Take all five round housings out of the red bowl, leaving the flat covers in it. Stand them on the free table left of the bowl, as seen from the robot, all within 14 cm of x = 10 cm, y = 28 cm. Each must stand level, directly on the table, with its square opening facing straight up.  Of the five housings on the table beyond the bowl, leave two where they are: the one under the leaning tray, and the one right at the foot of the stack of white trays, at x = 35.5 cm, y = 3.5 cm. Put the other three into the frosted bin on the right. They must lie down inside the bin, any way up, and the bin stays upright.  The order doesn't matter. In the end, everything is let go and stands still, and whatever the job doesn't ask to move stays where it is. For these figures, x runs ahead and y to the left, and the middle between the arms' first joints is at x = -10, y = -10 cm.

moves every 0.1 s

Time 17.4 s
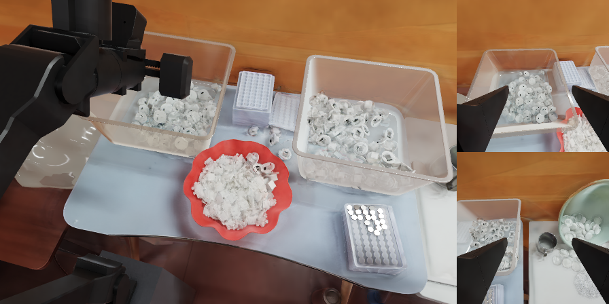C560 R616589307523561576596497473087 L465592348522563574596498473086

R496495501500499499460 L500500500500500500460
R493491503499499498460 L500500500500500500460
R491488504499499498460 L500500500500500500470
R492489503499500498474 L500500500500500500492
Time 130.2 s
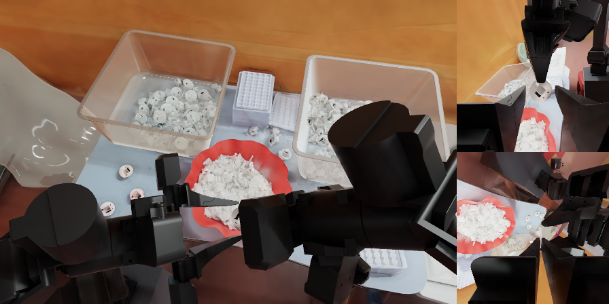C560 R504593278429568518431437465001 L502594279595520523516533407039

L504503501
L504503501
L505503502
L504502502
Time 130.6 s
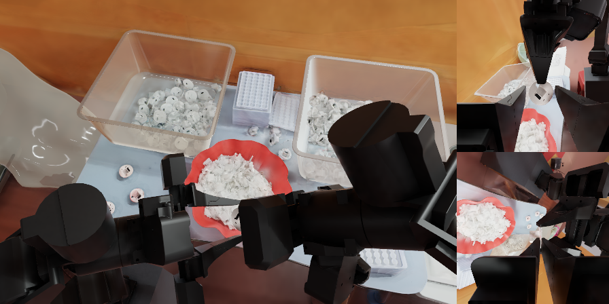C560 R504593278429568518431437465001 L504595280595520523516533407039

L502502501500500500495
L501501500500500499495
L500501500500500500495
L500501500500500500495
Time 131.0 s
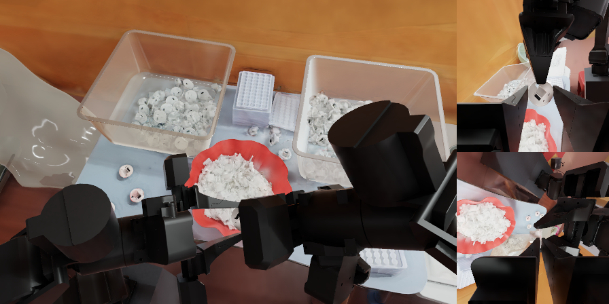C560 R504593278429568518431437465001 L504595280595520523516533407032

L500500500500500500495
L500501500500500500495
hold
hold
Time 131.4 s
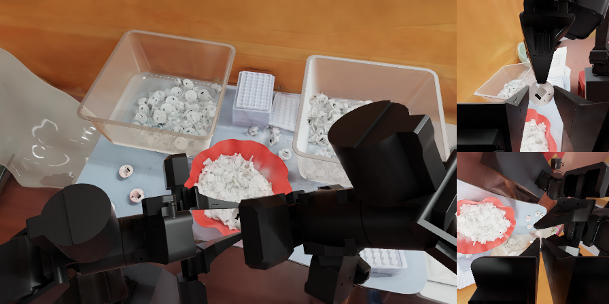C560 R504593278429568518431437465001 L504595280595520523516533407030

L500500500500500500509
hold
hold
hold
R500499500500500500514
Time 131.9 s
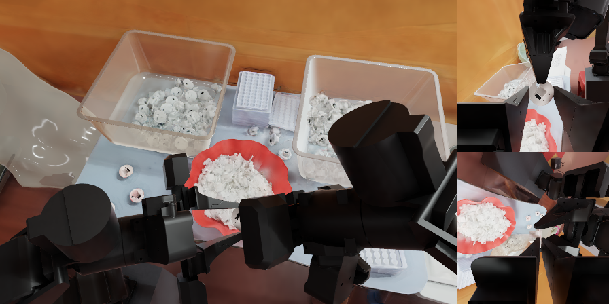C560 R504593278429568518431437465003 L504595280595520523516533407031

R500499500500500500510
hold
hold
hold
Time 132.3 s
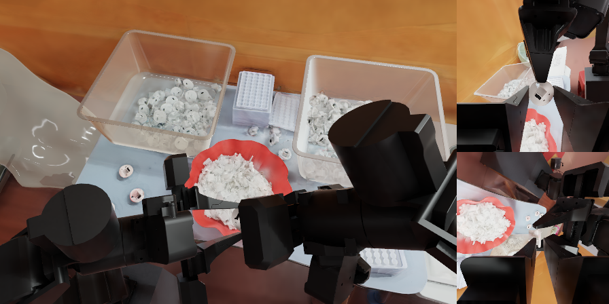C560 R504592278429568518431437465010 L504595280595520523516533407031

hold
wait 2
R500477500
R501455500
R501465500
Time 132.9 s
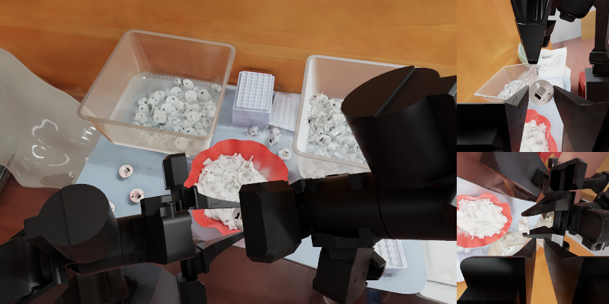C560 R504582278429567519431437465010 L504595280595519523516533407031

R500488499
hold
hold
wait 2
L499504504498498501500
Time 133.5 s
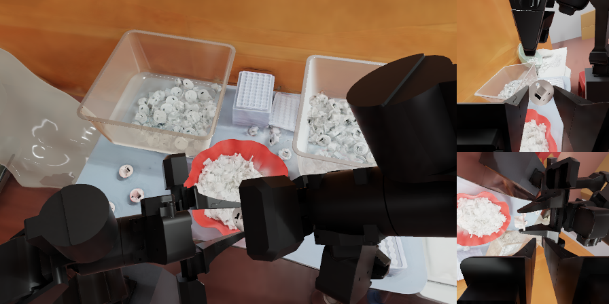C560 R504582278429568518431437465010 L504595280595519524516533407031

L495515514493492504500
L489529526486483507500
L480542537479475509500
L468552544474467510500
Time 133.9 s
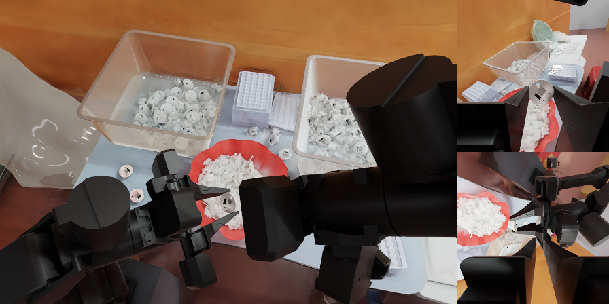C560 R504582278429568518431437465010 L500605289586532539534520408031

L456559544471460509500
L445563539470455508500
L434563530471451508500
L428559518473450507500
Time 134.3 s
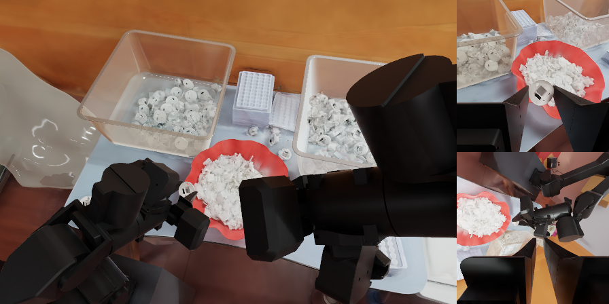C560 R504582278429568518431437465010 L475632305542566562586493449031

L428552506476450505500
L431545495480452505500
L439537487484458505500
L450529483487464504500
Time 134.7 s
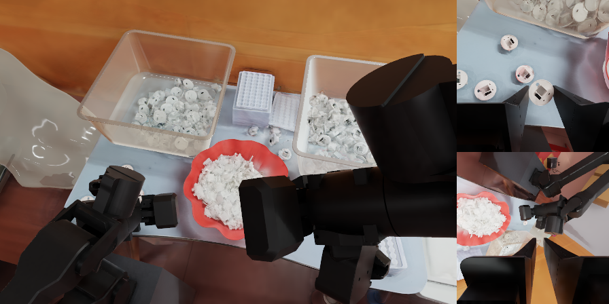C560 R504582278429568518431437465010 L451648304502582557600493507031

L463520484491473503500
L479510489495484502500
L491504495498494501500
hold
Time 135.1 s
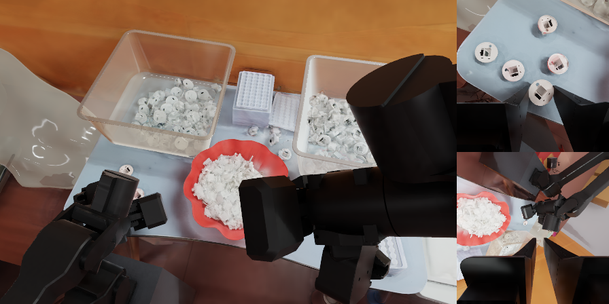C560 R504581278429568518431437465010 L441653299485587547595498532031

hold
hold
hold
L501502501
L500504500
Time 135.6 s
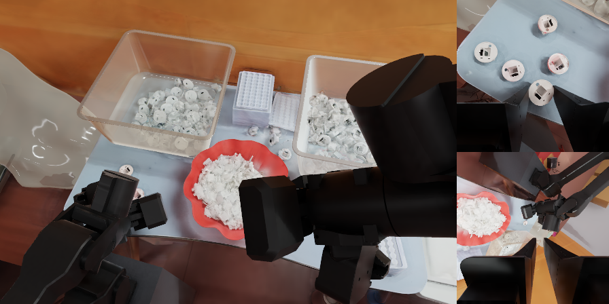C560 R504581278429568518431437465010 L441653299486587548595498532031

L500504500
L500504500
L500504500
L500504500
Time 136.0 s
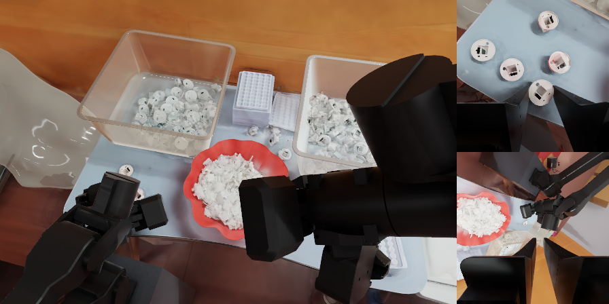C560 R504581278429568518431437465010 L441655299486587548595498532031

L500504500
L500504500
L500504500
L500504500
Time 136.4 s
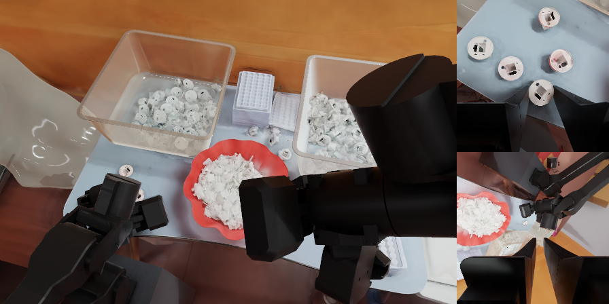C560 R504581278429568518431437465010 L441657299486587548595498532031

L500504500
L500504500
L500500500
L500500500
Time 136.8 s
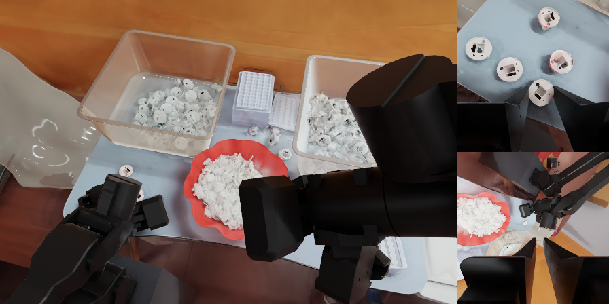C560 R504581278429568518431437465010 L441657300486586548595498532031

hold
hold
L500500500501500500514
L500500500500500500510
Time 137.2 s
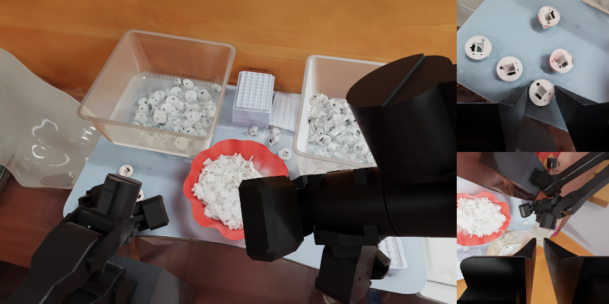C560 R504581278429568518431437465010 L441657299486587548595498532041

hold
hold
hold
hold
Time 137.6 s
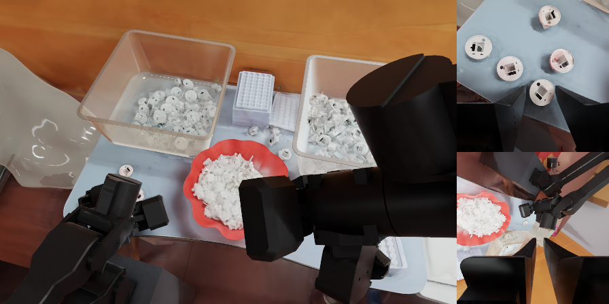C560 R504581278429568518431437465010 L441657300486587548595498532040

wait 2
L501490498
L501478496
L515468496495500501500
L529462498490499501500
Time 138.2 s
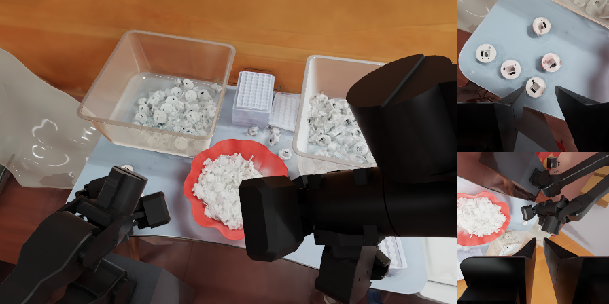C560 R504581278429568518431437465010 L445648298485589544595500531040

L536459500488499501500
L535460499488498502500
L535461498488499502500
L536460498488499502500
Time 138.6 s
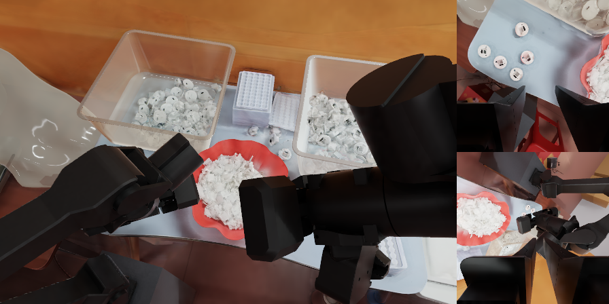C560 R504581278429568518431437465010 L460632298481594527594510533040

L521476499492499501500
L507493500
hold
hold
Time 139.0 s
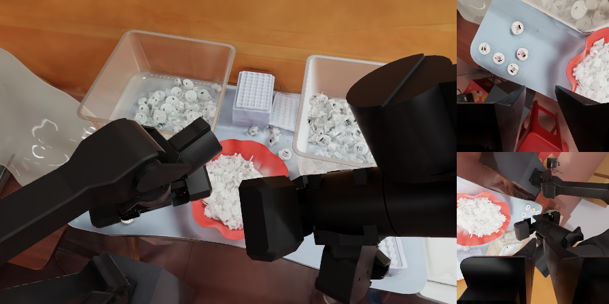C560 R504581278429568518431437465010 L463628298480595522594512533040

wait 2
R505501501500502500500
R518503505501506499500
R536507510503511497500
R552511512504515496500
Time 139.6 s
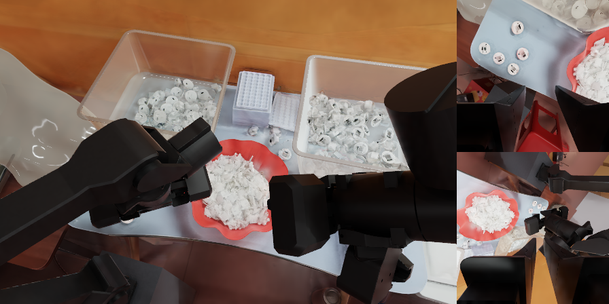C560 R513583280433569527426439471010 L463628298480595522594512533040

R564516510504519494500
R570521507505521493500
R572525503505522493500
R570529498504522493500
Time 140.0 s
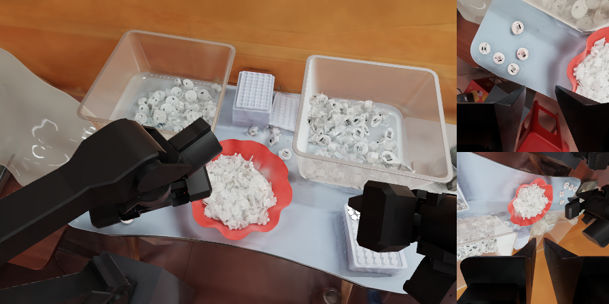C560 R541591282451572549415448490010 L463628298480595522594512533040

R563529494504520494500
R553527492503517494500
R540522493502513495500
R524514495501508497500
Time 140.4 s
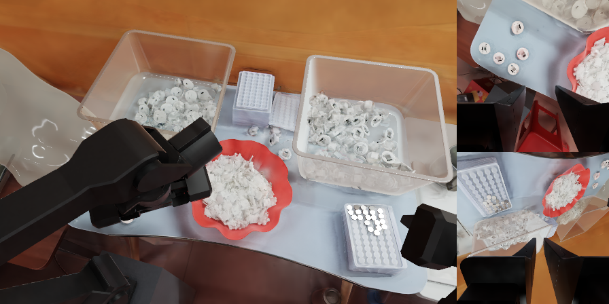C560 R561601280468573561411455507010 L463628298480595522594512533040

R509507497501503499500
R502502500
R500500500
hold
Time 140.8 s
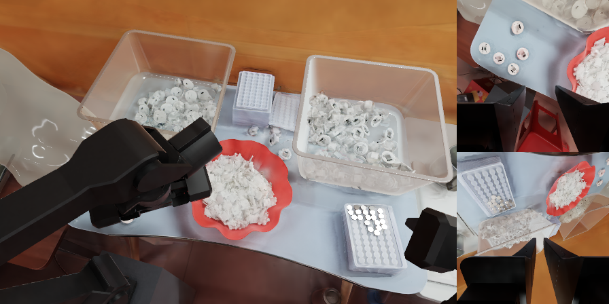C560 R562602279469572562411455508010 L463628298480595522594512533040

hold
hold
hold
L504499502500498498500
L517497508499493493500
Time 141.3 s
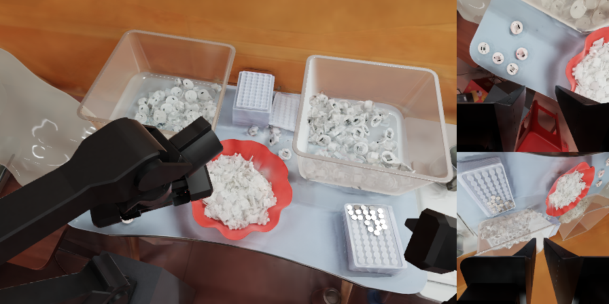C560 R562602279469572562411455508010 L465628299481596522593511534040

L535495517497486487500
L551494527495479481500
L562494536493474477500
L568495543491471475500
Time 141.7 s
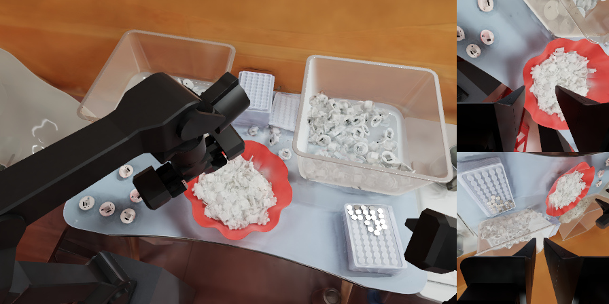C560 R562601279469572562411455508010 L485626310501599511579492561040

L570498548489470475500
L567501550488471476500
L560503549488474478500
L548505544489478481500
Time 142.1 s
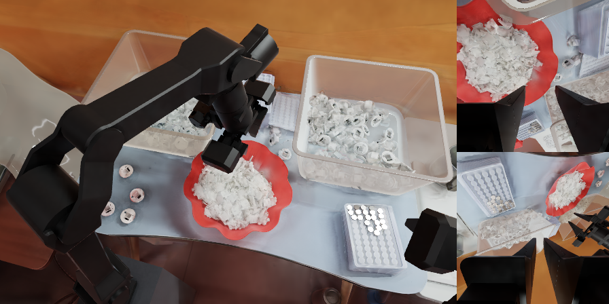C560 R562601279469572562411455508010 L511628330529596502544485588040

L536505534491484486500
L521503521494491491500
L508501508497497496500
L502501502
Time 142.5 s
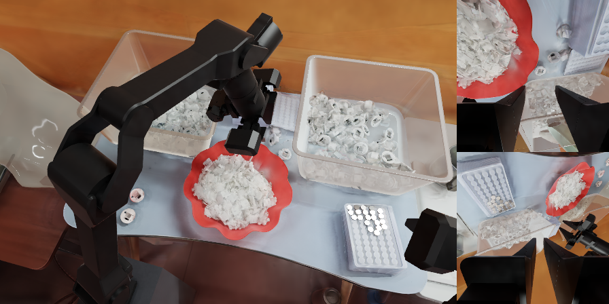C560 R562601279469572562411455508010 L519629337538592499532488594040

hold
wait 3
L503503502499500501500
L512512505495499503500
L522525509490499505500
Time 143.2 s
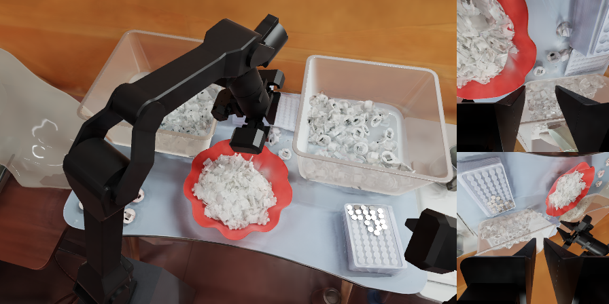C560 R562601279469572562411455508010 L521631338537593497532490594040

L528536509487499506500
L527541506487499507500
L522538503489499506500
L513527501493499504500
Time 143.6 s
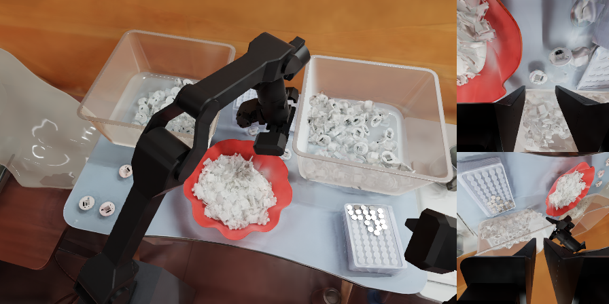C560 R562601279469572562411455508010 L531648340528594480531511595040

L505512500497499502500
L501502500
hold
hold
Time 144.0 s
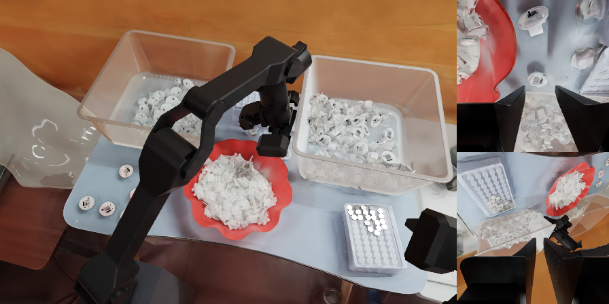C560 R562601279469572562411455508010 L532650340527594479530513595040

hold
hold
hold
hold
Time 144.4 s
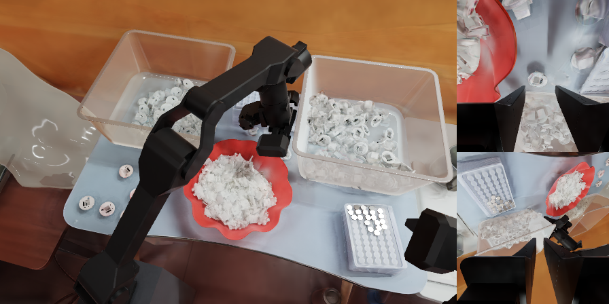C560 R562601279469572562411455508010 L532650340527594479530513595040

L501506498499501500500
L502511497498502499500
L502512496498503499500
L503514496
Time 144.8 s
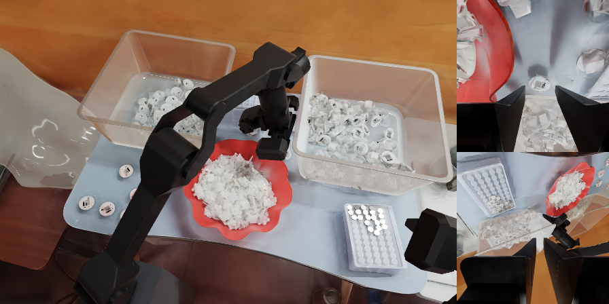C560 R562601279469572562411455508010 L532654339527593477532514594040

L505513497
L504512497
L502506498500500500495
L500502500500500500495
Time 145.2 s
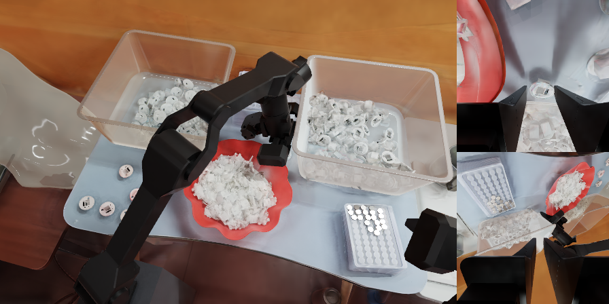C560 R562601279469572562411455508010 L533657338527593476533515593035

L501499501500500500495
L501499500500500500495
L500500500500500500495
L500501500500500500495
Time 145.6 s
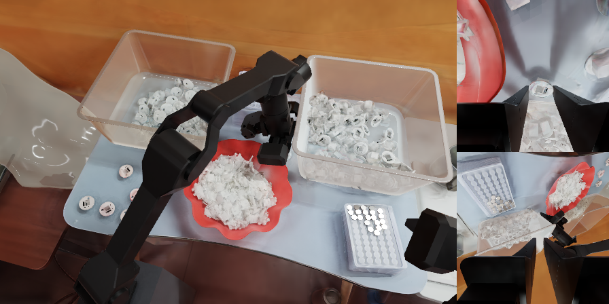C560 R562601279469572562411455508010 L533657338527593476532515593031

hold
hold
L499488504500500500509
L497477507
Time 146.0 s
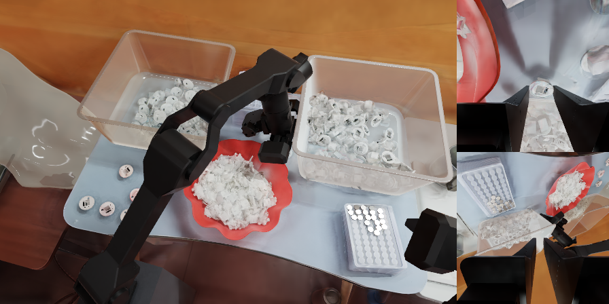C560 R562601279469572562411455508010 L534655339527593477532514594031

L487464516507497497500
L478460523514493495500
L474458528517491493500
L474457527517492494500
